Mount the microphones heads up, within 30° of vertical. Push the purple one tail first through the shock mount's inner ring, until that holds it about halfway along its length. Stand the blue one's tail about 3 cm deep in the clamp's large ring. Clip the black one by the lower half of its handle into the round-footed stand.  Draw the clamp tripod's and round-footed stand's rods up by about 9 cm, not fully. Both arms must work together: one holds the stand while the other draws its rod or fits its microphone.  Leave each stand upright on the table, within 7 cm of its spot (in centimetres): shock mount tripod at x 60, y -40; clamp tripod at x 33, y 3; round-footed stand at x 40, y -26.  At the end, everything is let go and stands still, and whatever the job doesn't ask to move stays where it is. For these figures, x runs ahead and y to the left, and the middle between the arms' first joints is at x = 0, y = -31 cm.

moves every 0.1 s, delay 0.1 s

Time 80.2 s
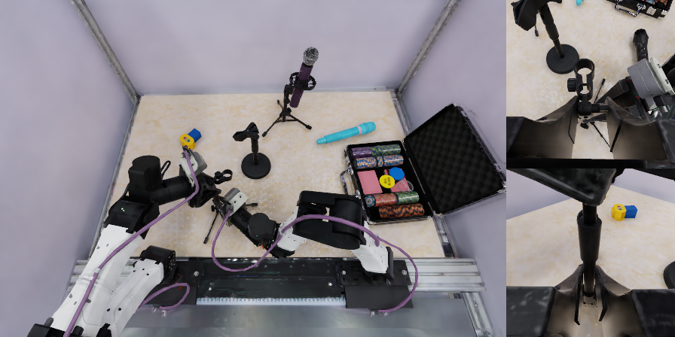C561 R462692330426495568568500574014 L468666330580538546551495414039

R522562500495504475490 L508429503514503490490
R522562500495504475490 L509427503513503490490
R522562500495504475490 L509429503514503490490
R522562500495504475490 L509432502514503490490
R522563500495504475490 L509433502514503490490
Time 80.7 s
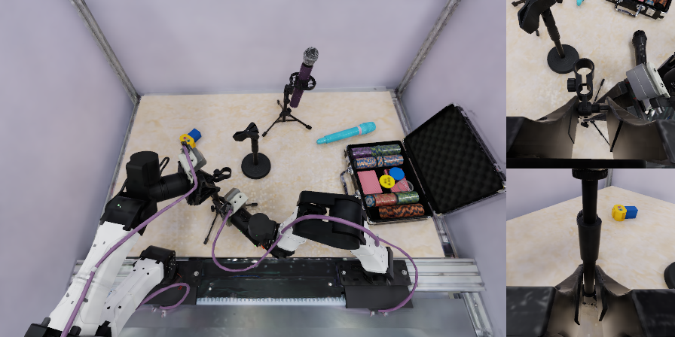C561 R462692330426495567567501574014 L468663330580540545552494415039

R522563500495504475490 L509432502513503490490
R523563501495504475490 L509433502514503489490
R523563501495504474490 L509435502514503489490
R523563501495504474490 L509437502515503489490
R523563501495504474490 L510438501515504489490
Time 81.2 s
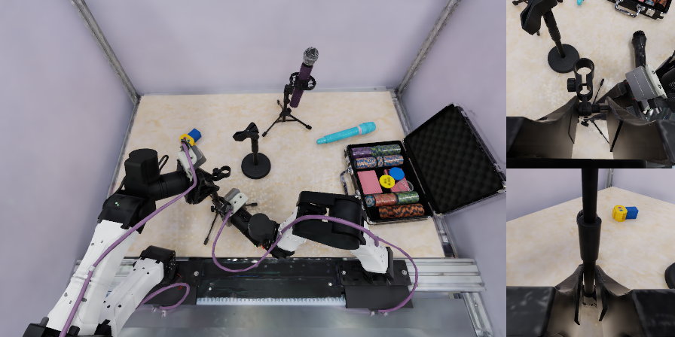C561 R462692330426495567567501574014 L468662330579541545552494415039

R523563501495504474490 L510438501515504489490
R523563501495504474490 L510438501515504489490
R523563501495504474490 L510439501514504489490
R523563501495504474490 L510443501514504490490
R522563500494504474490 L509451501513504491490
R522564500494504474490 L509461500512505492490
